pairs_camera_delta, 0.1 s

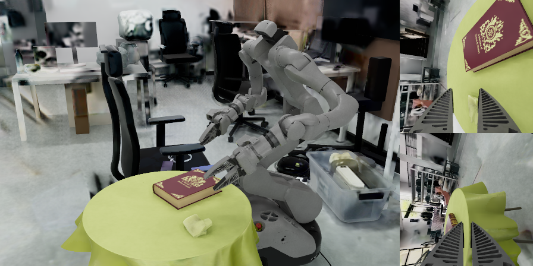R 11 39 1829, -62 60 -51, 12 71 69, 16. L 44 171 1371, -82 58 4, 50 68 54, 57. Camera 748, 0 -94 -34

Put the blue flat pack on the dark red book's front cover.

R: position x=+19 y=-16 z=+65 rotation rx=+5.0 ry=+0.1 rz=+3.8 grip=+16 | L: position x=+4 y=+2 z=+0 rotation rx=+0.1 ry=+0.2 rz=-0.5 grip=+3
